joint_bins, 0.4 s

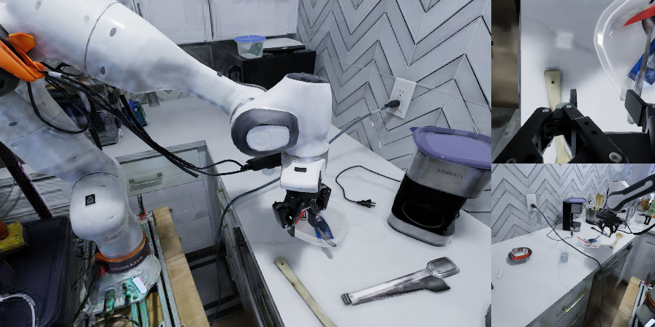R joints -1 -17 -29 -138 -13 127 68, 401 -253 93, 2 -7 -100, 100 -1 2, 57. Camera 125 -547 544, 35 75 -56, 89 -45 -4

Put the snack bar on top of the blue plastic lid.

134 142 144 139 120 126 164 164
